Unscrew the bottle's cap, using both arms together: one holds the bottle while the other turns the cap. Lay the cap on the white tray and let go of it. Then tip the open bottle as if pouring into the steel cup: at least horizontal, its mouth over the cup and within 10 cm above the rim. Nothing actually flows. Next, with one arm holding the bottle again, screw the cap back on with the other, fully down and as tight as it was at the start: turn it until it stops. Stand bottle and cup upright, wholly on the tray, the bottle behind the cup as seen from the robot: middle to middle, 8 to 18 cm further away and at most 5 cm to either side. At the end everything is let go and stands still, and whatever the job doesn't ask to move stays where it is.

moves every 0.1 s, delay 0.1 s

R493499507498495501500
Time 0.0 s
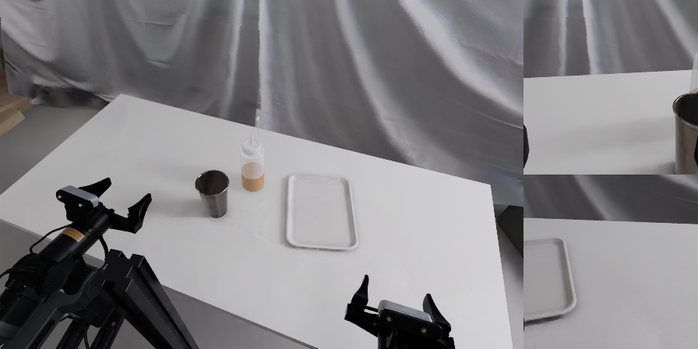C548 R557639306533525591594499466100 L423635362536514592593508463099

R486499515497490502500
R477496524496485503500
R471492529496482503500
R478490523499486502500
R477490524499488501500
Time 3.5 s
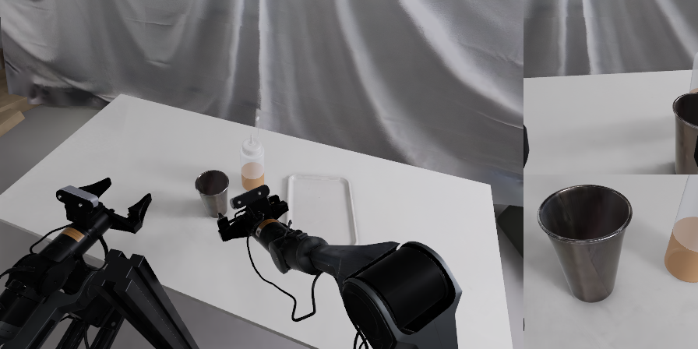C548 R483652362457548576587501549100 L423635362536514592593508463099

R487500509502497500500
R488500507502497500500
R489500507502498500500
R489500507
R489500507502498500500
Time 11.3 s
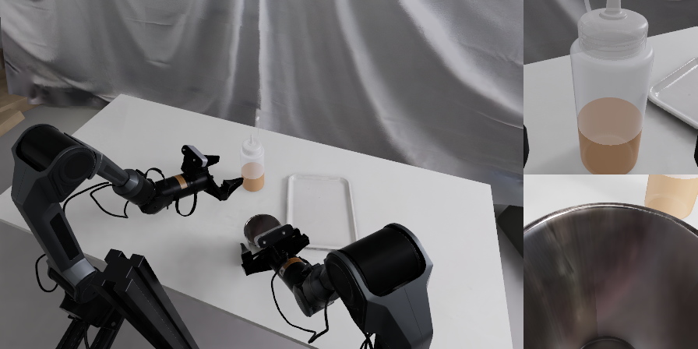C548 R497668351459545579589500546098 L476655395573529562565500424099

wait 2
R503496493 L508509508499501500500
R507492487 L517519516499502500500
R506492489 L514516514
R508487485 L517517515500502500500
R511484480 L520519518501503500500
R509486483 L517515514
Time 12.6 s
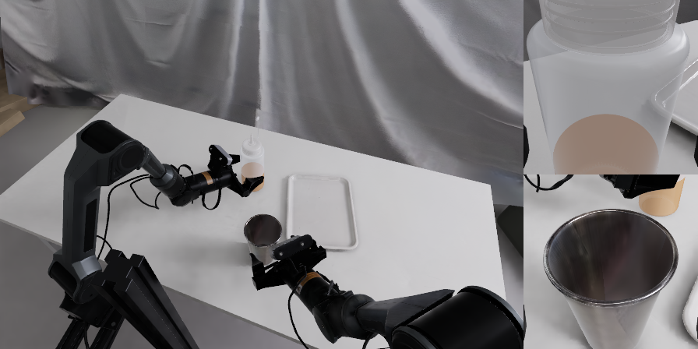C548 R503656337459546579590506543098 L491667407577528558560500420099

R509479495487509507500 L508507511
R508477507488510506500 L503505507498498501460
R508474516489511506500 L499504505499498501460
R509472523489512505500 L497503503498498501460
R509472525489512505500 L497503502499498501460
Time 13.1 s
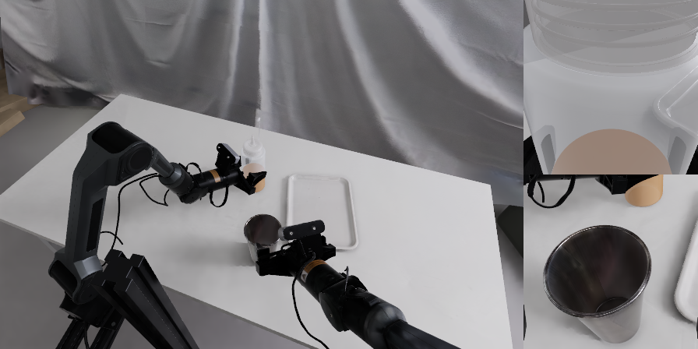C548 R507647338465557575594521528098 L494668409577528558560501420063

R509471527489512504500 L497503502498498501460
R509472527489512504500 L497503502498498501460
R510474527488512504500 L497503502499498501460
R511477526488511503500 L497503501
R512478525488511502500 L499490500
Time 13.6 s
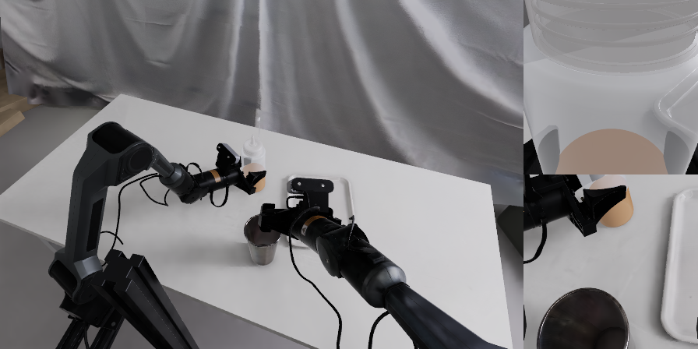C548 R510636349473564572595528510098 L494668409576528558560501420062

R511478523488511502500 L502477498501500501490
R511480522488511503500 L512469493506504503490
R511481521488511502500 L523461488513508502490
R508488514491507501500 L523461490514508499490
R508489514491508501500 L530461488518510498490
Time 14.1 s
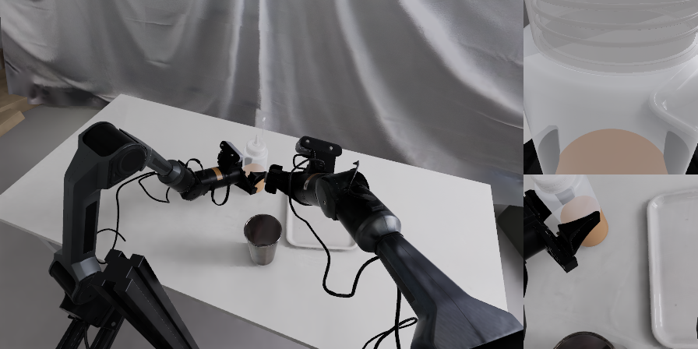C548 R515627360482574564594532490098 L497665406576534556557507418062

R510488518490509500500 L536462487521511499490
R511486522489510501482 L540463485524512499490
R512486521489510501482 L541465484524511499490
R509491513492507500491 L530471489518508497490
R507494510493506500500 L526474491516507496490
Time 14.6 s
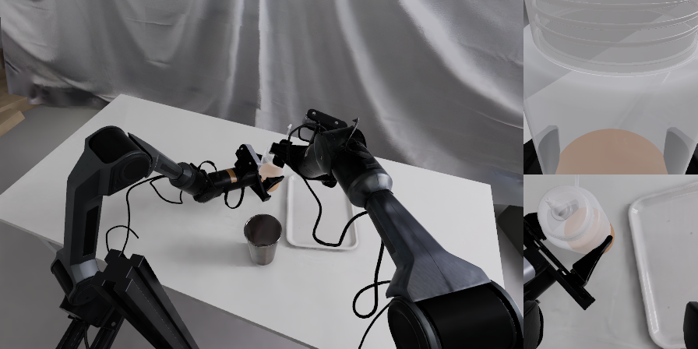C548 R518623368488581557592531476082 L509661400581528551544527414062

R506495509494506500500 L524474493515506495490
R507494509495505500500 L523473494515506495490
R506494507495505500500 L521472494514505495490
R505495504497503500500 L516473496511504494490
R504496503497503500500 L514473497510504493490
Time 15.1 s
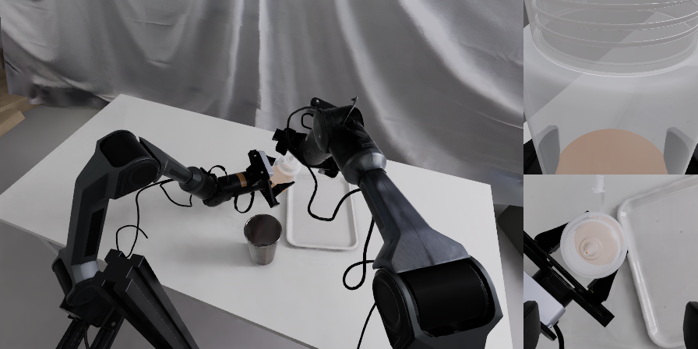C548 R520622372491585552590529467082 L516661396584525548536539415062

R504496503497502500500 L513474497509504493490
R504496503497502500500 L513473498510503493490
R504496503498502499500 L514473497510504493490
R503496503498502500500 L515473496510504493490
R503496502498502500500 L514473496509504493490
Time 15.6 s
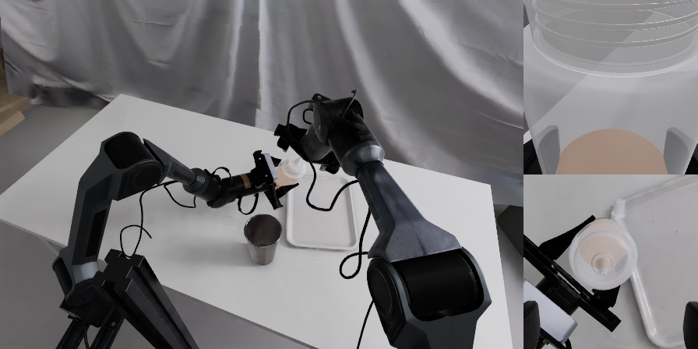C548 R521622374493587550589529463082 L519660395585524546533544416062

R503496501 L511473497508503493490
R502497499 L509474499507502493490
R502497499 L507474500506502493490
R502496499 L506474502506501492490
R502496499 L506475502506501492490
